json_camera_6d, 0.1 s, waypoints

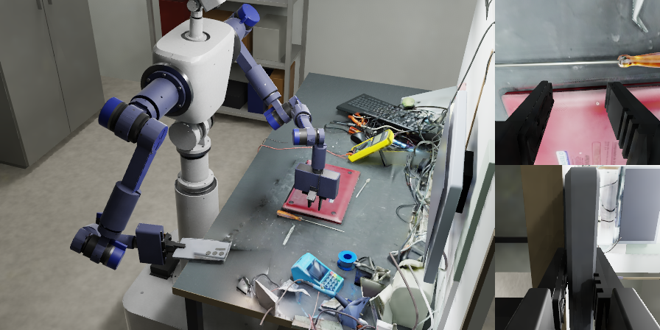R -223 281 1821, 99 9 -13, 0 -83 -56, 12. L 236 141 1895, 0 82 57, -90 -25 37, 30. Base. Head 0 58. Camera 1272, 0 -83 -56
{"right": {"position": [-0.223, 0.281, 1.821], "rotation": [0.159, -0.555, 0.817, 0.005, -0.827, -0.562], "gripper": 0.012}, "left": {"position": [0.236, 0.141, 1.895], "rotation": [-0.445, 0.509, -0.737, -0.895, -0.252, 0.367], "gripper": 0.030}, "base": [0.000, 0.000, 0.000], "head": [0.000, 1.017]}

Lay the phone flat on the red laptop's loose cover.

{"right": {"position": [-0.181, 0.218, 1.770], "rotation": [0.155, -0.566, 0.810, -0.006, -0.820, -0.572], "gripper": 0.000}, "left": {"position": [0.363, 0.073, 1.992], "rotation": [-0.498, 0.488, -0.717, -0.867, -0.284, 0.409], "gripper": 0.029}, "base": [0.000, 0.000, 0.001], "head": [0.000, 1.013]}
